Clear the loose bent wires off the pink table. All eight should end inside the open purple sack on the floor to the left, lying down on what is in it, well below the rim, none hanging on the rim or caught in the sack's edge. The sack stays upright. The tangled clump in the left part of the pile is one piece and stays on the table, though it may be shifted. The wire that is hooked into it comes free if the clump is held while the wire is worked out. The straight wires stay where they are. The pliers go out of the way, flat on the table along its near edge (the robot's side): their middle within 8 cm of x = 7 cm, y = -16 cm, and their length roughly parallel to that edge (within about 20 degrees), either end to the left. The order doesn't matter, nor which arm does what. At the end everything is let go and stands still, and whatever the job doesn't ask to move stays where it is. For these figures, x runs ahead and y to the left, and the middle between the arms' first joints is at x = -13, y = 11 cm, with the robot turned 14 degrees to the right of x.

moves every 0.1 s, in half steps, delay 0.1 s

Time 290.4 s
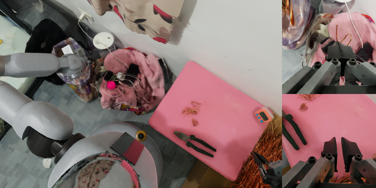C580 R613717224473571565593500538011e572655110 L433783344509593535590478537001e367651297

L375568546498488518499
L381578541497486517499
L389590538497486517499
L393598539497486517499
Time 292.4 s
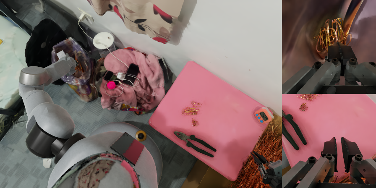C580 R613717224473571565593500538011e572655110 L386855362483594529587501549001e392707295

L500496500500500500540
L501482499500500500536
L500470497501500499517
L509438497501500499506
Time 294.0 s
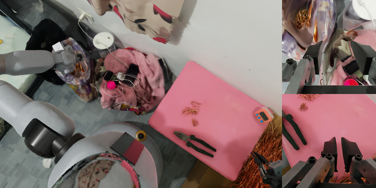C580 R613717224473571565593500538011e572655110 L416791351499594535589485542045e367652297

L627436455504512485500
L628438451503512483500
L627440450502512484500
L628440448503512483500
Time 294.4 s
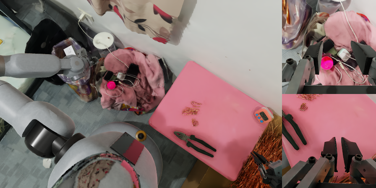C580 R613717224473571565593500538011e572655110 L443778341513592537591474534045e367651297

L628440448503512483500
L624440444503518486500
L624438444506524486500
L623440440510534487500e509580492
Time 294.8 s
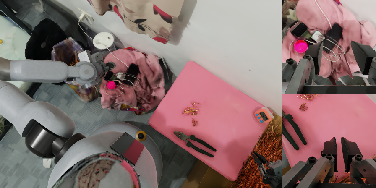C580 R613717224473571565593500538011e572655110 L468766331526589537591464522045e368661297

L621442438511540489500e516590490
L616446432509542489500
L616442435510542490500
L613446432511542492500
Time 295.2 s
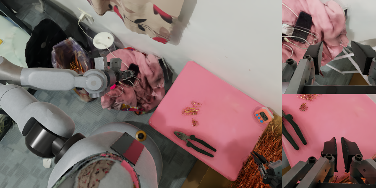C580 R613717224473571565593500538011e572655110 L493755319543584534590457492045e373679297

L614446428511544489500
L611452425511544489500e565592501
L609458422513544490500e575592500
L604468418514548497500
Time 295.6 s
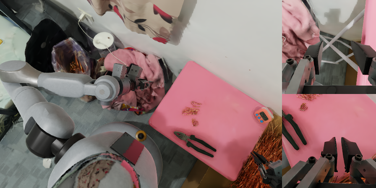C580 R613717224473571565593500538011e572655110 L517745304558578525579454460045e386697299

L599474421515550504500
L593484424520552512500
L586492425521554519500
L582500423522554520500
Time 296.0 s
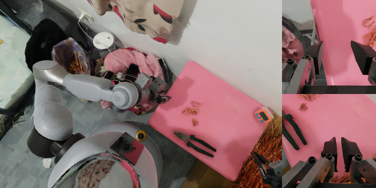C580 R613717224473571565593500538011e572655110 L537740286560579511559465427045e411709304

L580504425525552520500e662478555
L575512419522554523500e663454553
L573512426525554523500
L565514437522546520500
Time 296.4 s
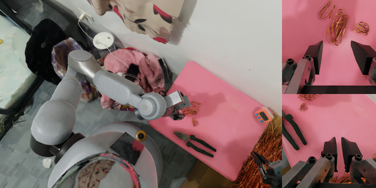C580 R613717224473571565593500538011e572655110 L553741267550586502527486405045e444705314

L556512451521540516500e636360549
L540512472517526512500e597382528
L527508485511516509500
L511506495504508504500
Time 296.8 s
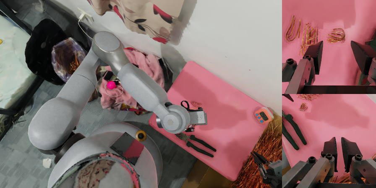C580 R613717224473571565593500538011e572655110 L563743256541591500502499400045e470684321

L504502501e508478506
Le503482506
L500500506
hold
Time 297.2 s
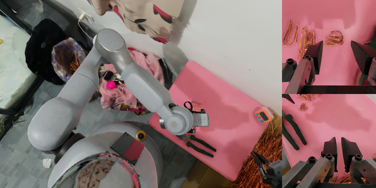C580 R613717224473571565593500538011e572655110 L564743256541591500499501400045e473679321

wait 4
L504516501
L510530502
L510540499e514478500
L511538497e523464503
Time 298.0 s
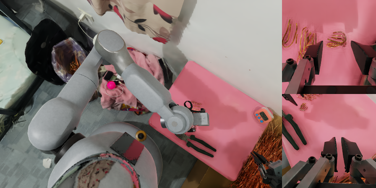C580 R613717224473571565593500538011e572655110 L565747256540591500500500400046e473680321

L510524504
L507520502
L506510497e521462502
L501508496e524446505
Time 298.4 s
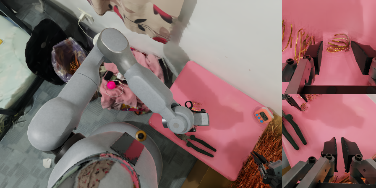C580 R613717224473571565593500538011e572655110 L567752256540592500501500400046e475676321

hold
hold
hold
hold
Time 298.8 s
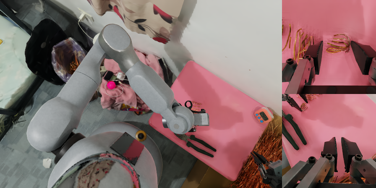C580 R613717224473571565593500538011e572655110 L567753257540591501500501400046e477670322

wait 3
L499500499500500500460
L500500500500500500460
L499500499500500500466
L499500499500500500467
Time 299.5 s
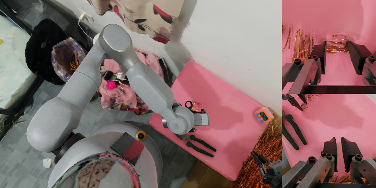C580 R613717224473571565593500538011e572655110 L567753256540591501500501400034e478670322

L499500499500500500467
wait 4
L500492500
L500484500
L501458504e508446506
L501440507e507428510
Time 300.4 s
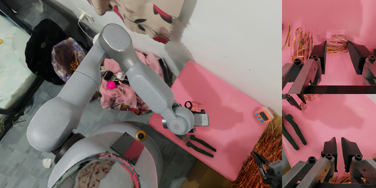C580 R613717224473571565593500538011e572655110 L566751256540592500500500400034e477668323

L487436527496486493490
L467442541489472489490
L441462566483458483490
L427480574479448476490
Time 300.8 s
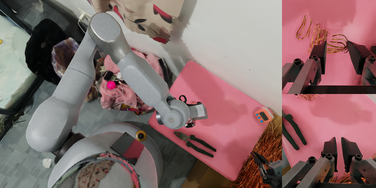C580 R613717224473571565593500538011e572655110 L562740263545589502516494401034e467661327

L415494577478446477490
L417494570476448478490
L417496572476448478490e326546488
L417500572476448478490e328544469
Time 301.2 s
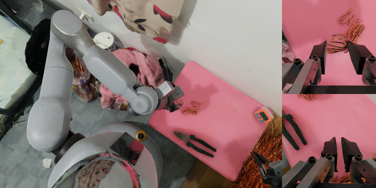C580 R613717224473571565593500538011e572655110 L545738281557581509551474418034e435667331

L411510569476446478490
L408514572479446481490
L397524572483450494490
L393530576486456505490
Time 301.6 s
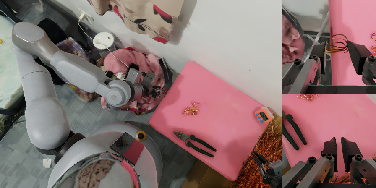C580 R613717224473571565593500538011e572655110 L526741297562576521573454449034e402671323

L393534573487458507490e405482445
L393538576490456507490e415482444
L390546568489458508490
L390548571490458507490
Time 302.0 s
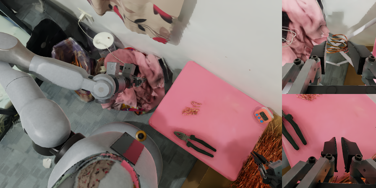C580 R613717224473571565593500538011e572655110 L503750311549581530587455480034e383666312

L386552572490456510490
L383554569490458510490
L383554569490460510490
L377556566491458511490
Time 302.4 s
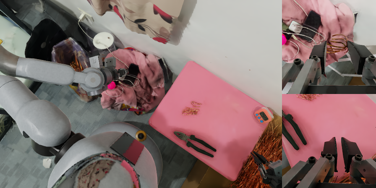C580 R613717224473571565593500538011e572655110 L480760324534587535591460511034e373659304

L379554565496470513490
L377556560497484514490
L375556560498488516490
L372558558498488516490
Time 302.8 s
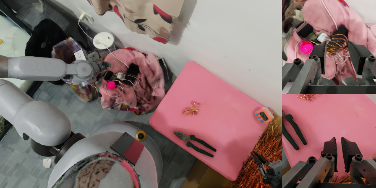C580 R613717224473571565593500538011e572655110 L457772335521591536590468529034e368653299

L372558555498486516490
L369558555500486517490
L371558553500488517490
L366558552497488517490
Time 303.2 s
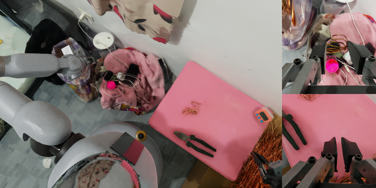C580 R613717224473571565593500538011e572655110 L432784344508593535590478537034e367651297

L373566550497486517490
L380574552500486517490
L392588547497488517490
L395596547498488518490
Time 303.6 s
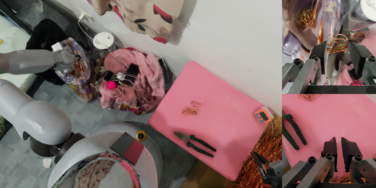C580 R613717224473571565593500538011e572655110 L409799352495595532589489545034e369656299

L410606545500492514490e524586513
L417612541500496508490e524598502
L427626537500496506490
L433628534500498508490
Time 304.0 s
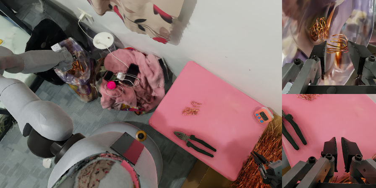C580 R613717224473571565593500538011e572655110 L395822358488595530587496548034e376673303

L453614535501498507490
L454604530501498507490
L461582526501498507490e557594481
L464566524503498506490e555582477
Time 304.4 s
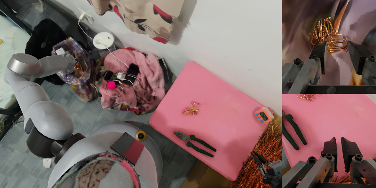C580 R613717224473571565593500538011e572655110 L390847362486595528588499548034e388695303

L470542521503496503490
L471526517
L479508515
L487498510
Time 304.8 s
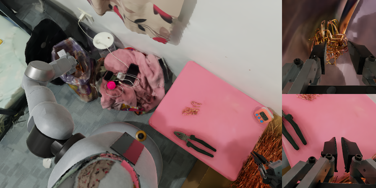C580 R613717224473571565593500538011e572655110 L387856364484594529587500549034e397706300

L493496507
L496496507
L496496507
L496496507
L497498506
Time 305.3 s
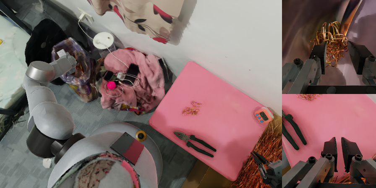C580 R613717224473571565593500538011e572655110 L386856365484594529587500549034e398707300

L499498504
hold
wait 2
L501498499500500500522
L501498499500500500522
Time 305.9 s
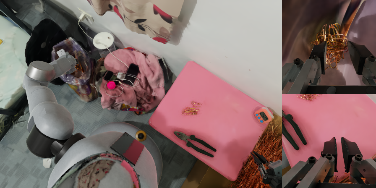C580 R613717224473571565593500538011e572655110 L386856365483594529587500549035e397706300

L501486499500500500519
L501474496500500500505
L506448492
L517432483
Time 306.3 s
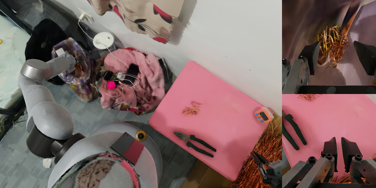C580 R613717224473571565593500538011e572655110 L385853366483594530587500549055e394703301

L526410481500500494500
L536398474500502492500
L533392474500502494500
L536392471500502494500e442406484
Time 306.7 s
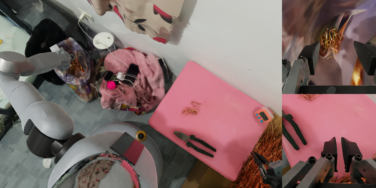C580 R613717224473571565593500538011e572655110 L386831364483594531587499550055e379682302

L539392474499502493500e451408481
L531388475500502494500
L527412479
L523438478
